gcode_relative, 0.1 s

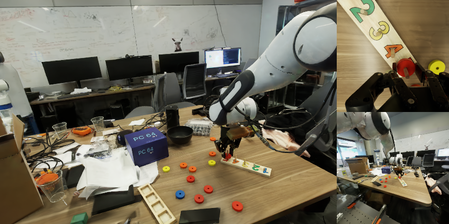R 707 -34 41, 0 0 -100, -5 100 0, 36. Camera 90 385 538, 92 -21 -33, -25 -96 -9

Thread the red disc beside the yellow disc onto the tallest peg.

G91 G1 X-0.1 Y0.0 Z-2.9 A0.0 B0.0 C0.0 S0.0
